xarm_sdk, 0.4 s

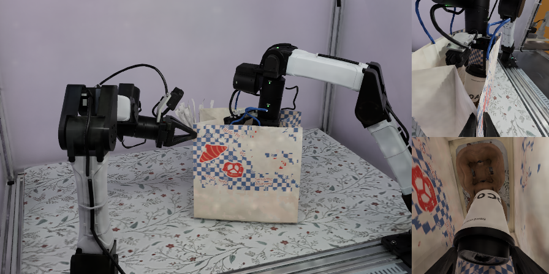R 278 -79 191, -1 13 -99, 85 -52 -7, 59. L 297 111 247, -18 -96 -21, -98 17 8, 7. Camera -772 430 721, 87 -29 -40, -32 -95 0
right.set_servo_cartesian([277.7, -78.6, 190.7, -175.9, -6.1, 58.0])
right.set_gripper_position(564)
left.set_servo_cartesian([297.3, 110.6, 247.4, 159.7, -76.9, -79.8])
left.set_gripper_position(64)

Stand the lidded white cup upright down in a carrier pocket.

right.set_servo_cartesian([276.3, -80.2, 190.1, -175.2, -6.0, 57.4])
right.set_gripper_position(568)
left.set_servo_cartesian([297.4, 110.6, 247.5, 160.0, -76.9, -80.1])
left.set_gripper_position(0)
